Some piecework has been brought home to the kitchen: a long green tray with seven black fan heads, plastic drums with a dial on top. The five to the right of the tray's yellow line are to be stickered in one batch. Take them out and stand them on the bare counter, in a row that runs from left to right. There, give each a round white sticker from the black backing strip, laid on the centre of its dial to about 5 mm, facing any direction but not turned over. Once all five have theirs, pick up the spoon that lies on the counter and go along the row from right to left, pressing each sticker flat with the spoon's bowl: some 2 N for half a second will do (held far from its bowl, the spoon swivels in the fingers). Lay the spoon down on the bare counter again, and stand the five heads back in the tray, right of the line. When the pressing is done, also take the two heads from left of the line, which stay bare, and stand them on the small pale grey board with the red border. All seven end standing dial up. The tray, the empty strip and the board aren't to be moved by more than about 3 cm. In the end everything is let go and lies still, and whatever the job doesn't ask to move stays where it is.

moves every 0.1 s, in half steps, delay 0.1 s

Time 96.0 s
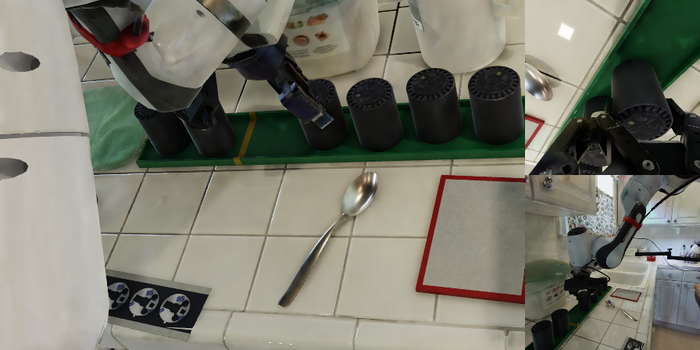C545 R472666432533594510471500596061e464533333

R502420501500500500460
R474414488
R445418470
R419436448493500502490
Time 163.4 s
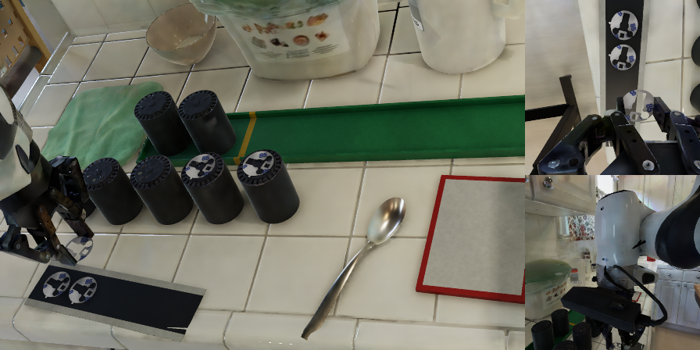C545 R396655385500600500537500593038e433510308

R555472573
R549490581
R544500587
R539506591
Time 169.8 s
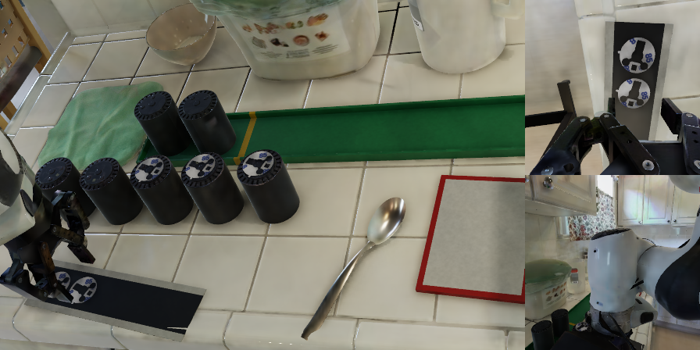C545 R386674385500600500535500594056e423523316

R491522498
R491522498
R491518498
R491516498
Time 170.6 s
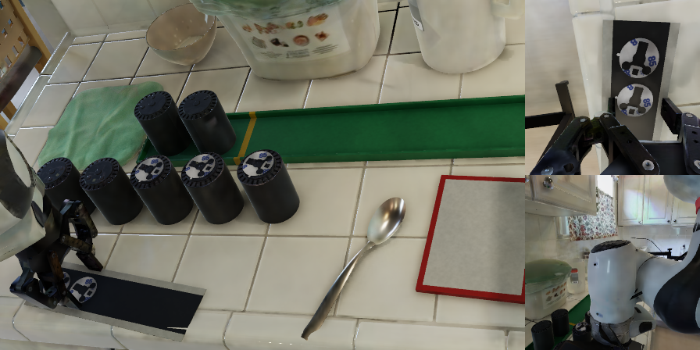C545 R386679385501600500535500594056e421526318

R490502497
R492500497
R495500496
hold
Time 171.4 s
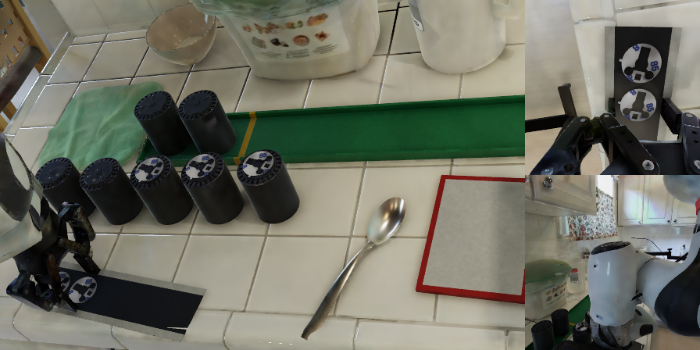C545 R385679385500600500537500593056e421527319

hold
hold
R501500498500498500460
R503500500500500500460
R503500500500500500460
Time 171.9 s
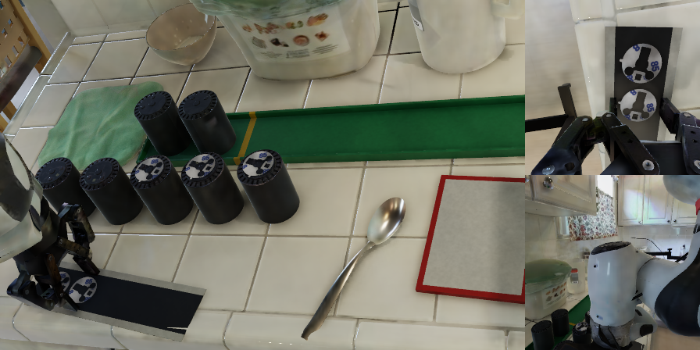C545 R385679385500600500537500593043e422527319

R503500500500500500460
R502502497500500500463
R502502497500500500463
R502462497500500500463
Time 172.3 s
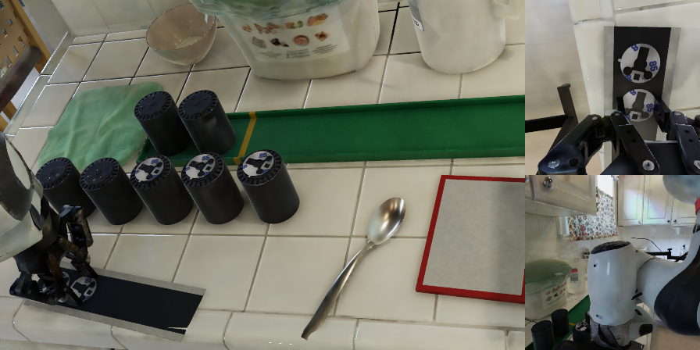C545 R385679385499600500537500593038e422526319

R502422497
R502376497
R506338492
R518342509
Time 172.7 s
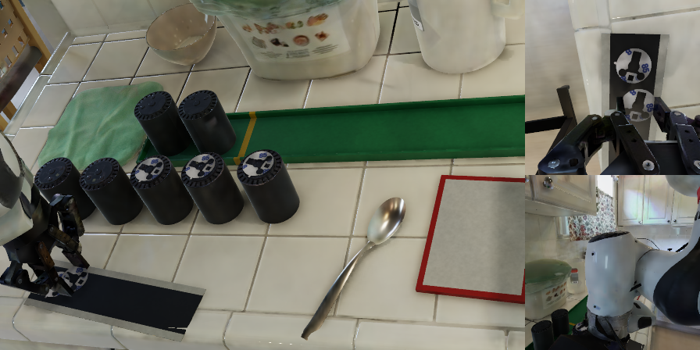C545 R383670387498600501536500593038e424522315

R529360528
R540402549
R543438566
R534464564495498496490
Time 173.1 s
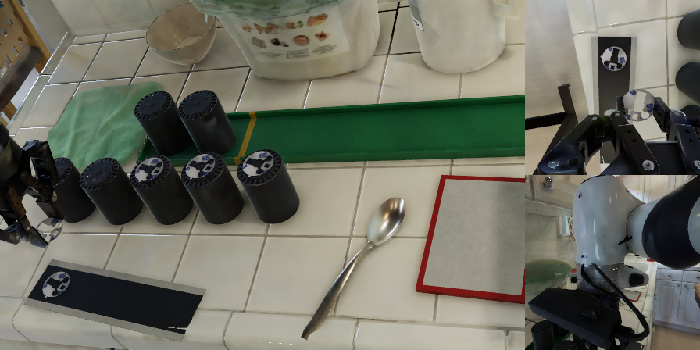C545 R386653393498600502538499593038e429514311

R529482573495496496490
R523494581497494498490
R520500582497494498490
R518506585497496498490
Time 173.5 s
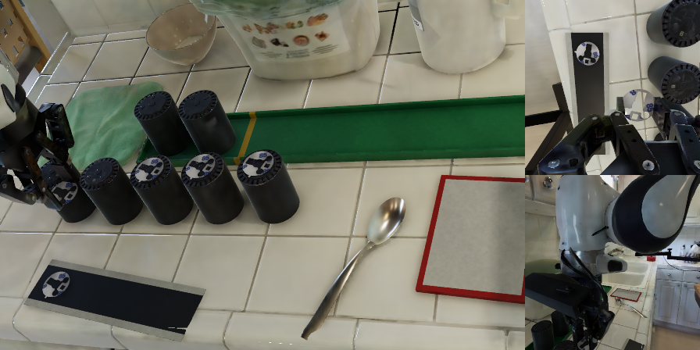C545 R391650403499600502538499592038e431515313

R516508581497496498490
R512508575497496498490
R508506565496496499490
R503502545496494499490
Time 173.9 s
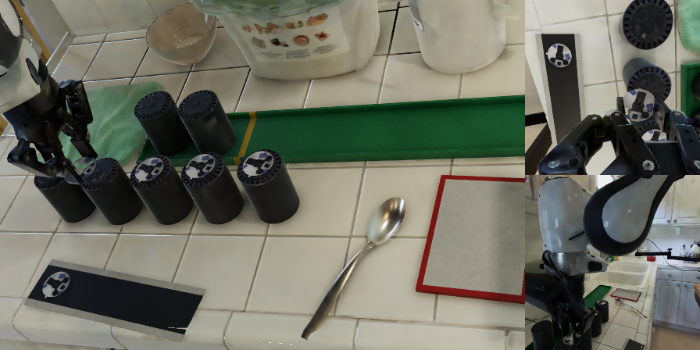C545 R395651415499600502538498592038e431521319

R496510528496494499490
R493514515496494499490
R492518507496496499490
R492514504
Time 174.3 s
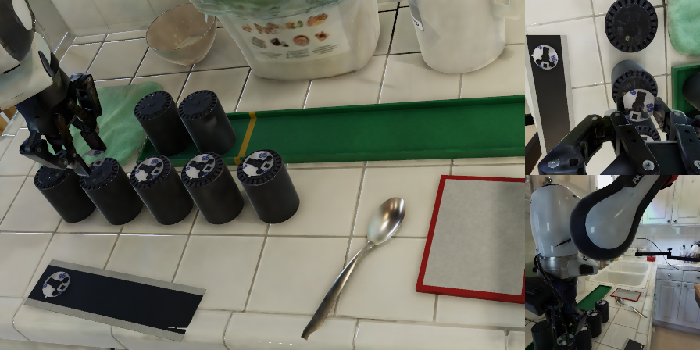C545 R396654418500600502538499592038e431525322

R492510504
R491510505
R489508507
R489508507
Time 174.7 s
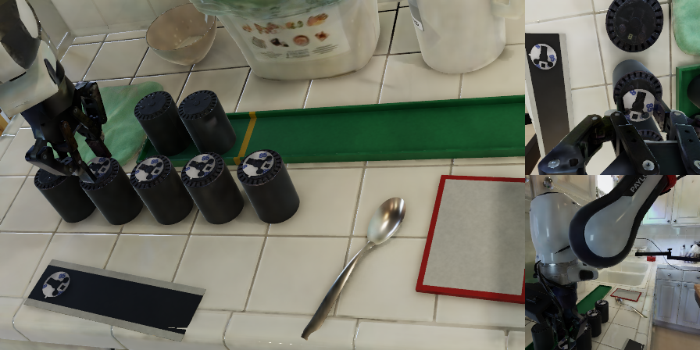C545 R396657417500600500538500593038e430526323

R489506507
R488502509
R490498510
R490496510
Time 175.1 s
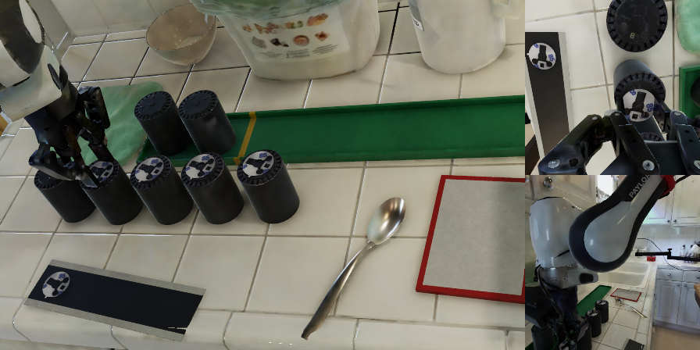C545 R396659417501600500538500593038e430527324

R490494510
R488494509
R488494509
R489496507
R492498504
R494500501
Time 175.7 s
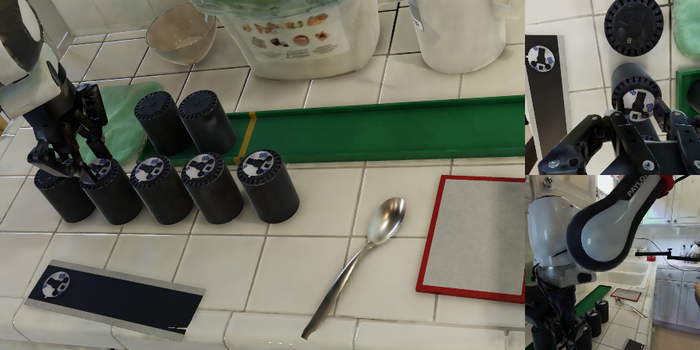C545 R395658418500600501537500593038e430528324

hold
hold
R502498497
R505498496
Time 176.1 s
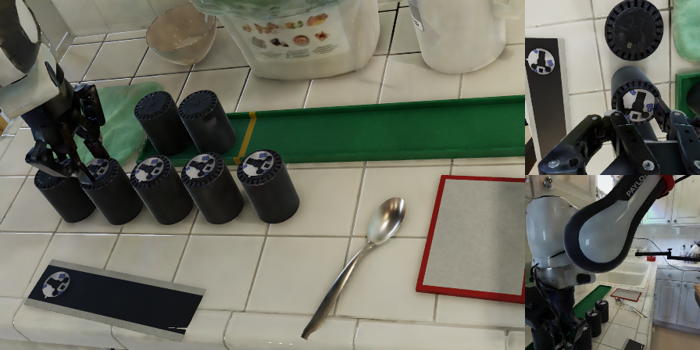C545 R394658419500600501536500593038e429528324

R504498498
R502498497
hold
hold
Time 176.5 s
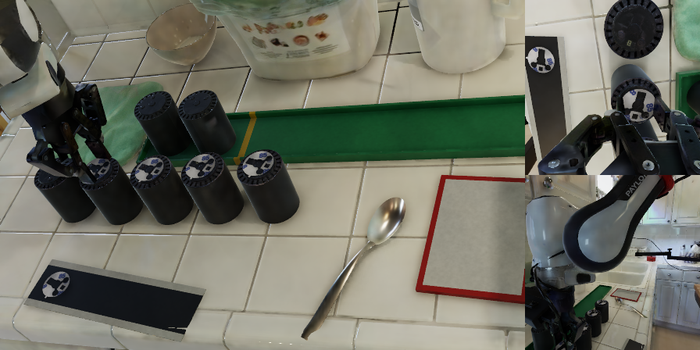C545 R395658418500600500536500593038e429528324

hold
R498502499
R498504499
R498504499
hold
R498502499500500500518
R498502499500500500518
R498502499500500500518
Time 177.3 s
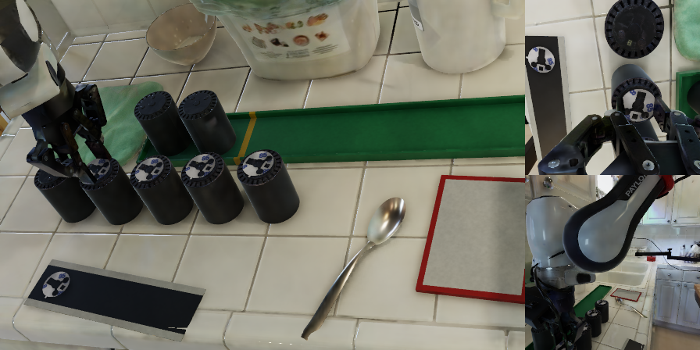C545 R395658418500600500536500593041e429528324

R498500499500500500511
R498484499
R500468500
R482466474
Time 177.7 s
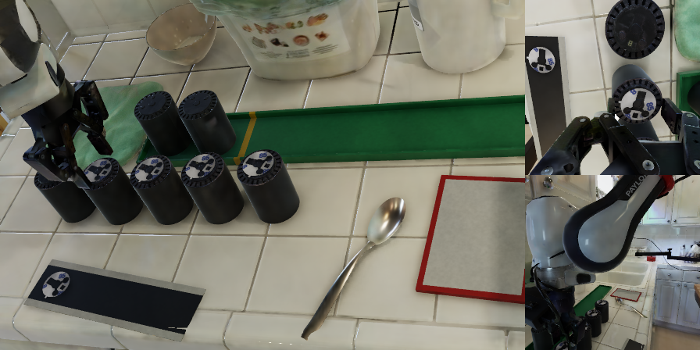C545 R395658418500600500536500593056e429528324

R466464449
R469470445
R462476428
R464480419
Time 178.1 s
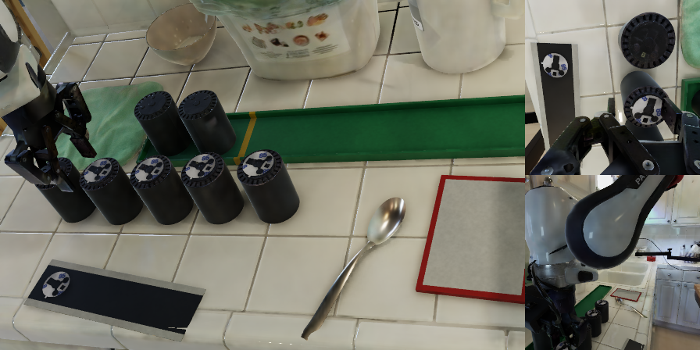C545 R389655415500600500535500594056e427526321

R469484423
R464486419
R461488417
R468488424503504502500
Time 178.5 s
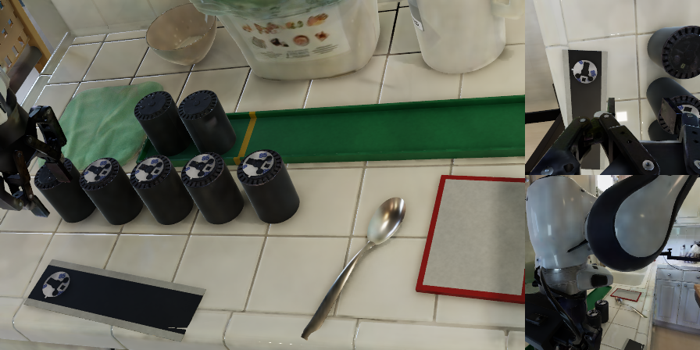C545 R382655405500600498535502594056e425523317

R464494422
R461500419
R465500427503504502500
R479528446503504502500
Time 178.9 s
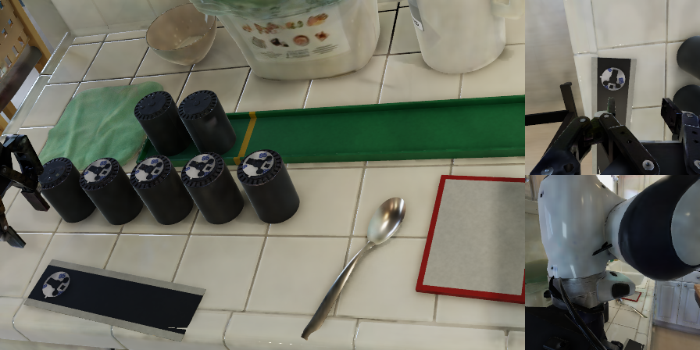C545 R375657393500600497534502594056e422520313

R492552468503506502500
R504554485503506502500
R505566496503506502500
R503568500505504504500
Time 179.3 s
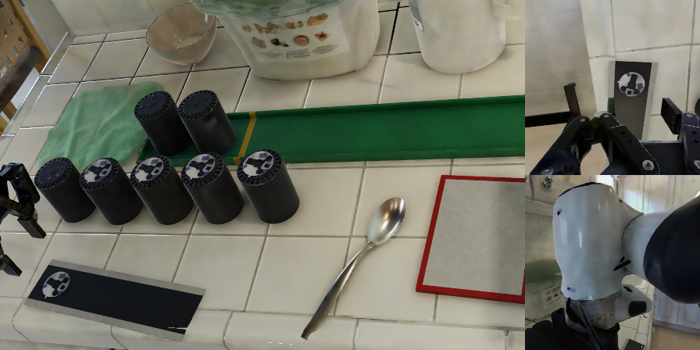C545 R374663389501600497535503594056e420522313

R499564502505504504500
R496554502505504504500
R494536505
R489526507
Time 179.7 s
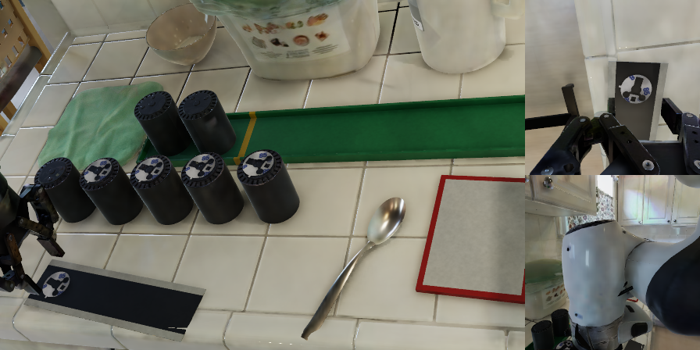C545 R375673388501600498535502594056e418526316

R488522509
R488520509
R487522507
R488522506
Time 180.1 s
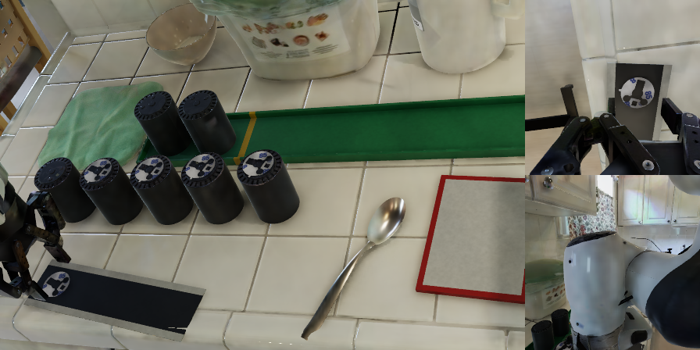C545 R375675388501600498535502594056e417528317

R488518506
R488518506
R487518507
R487512507
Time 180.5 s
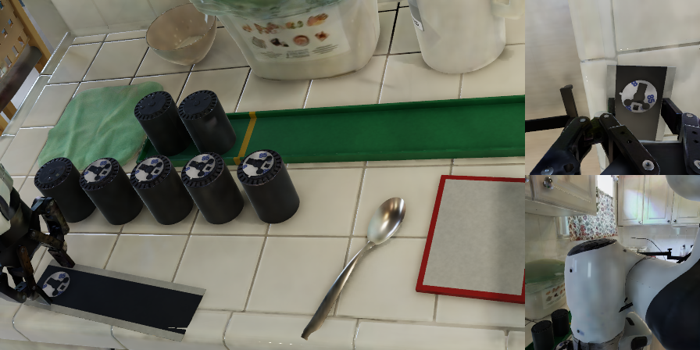C545 R375678388501600498535502593056e417530318

R488508509
R489504507
R489502507
R488502506
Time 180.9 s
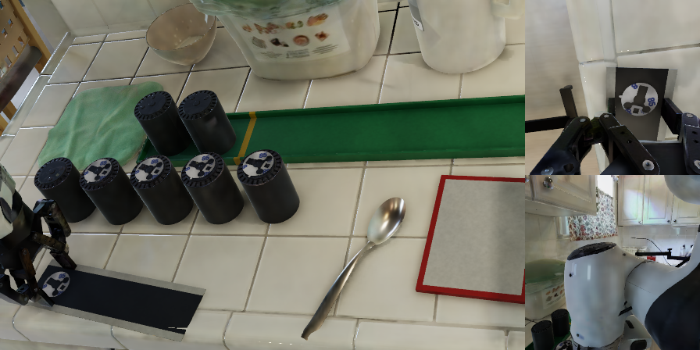C545 R375679388501600498535502593056e416531319

R491502505
R492502504
R496502502
hold
